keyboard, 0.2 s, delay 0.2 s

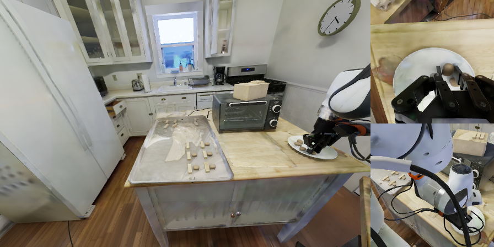R 575 401 412, 0 100 0, -100 0 0, 30. Camera 428, -3 47 88, 100 7 0

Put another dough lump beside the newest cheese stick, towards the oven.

-
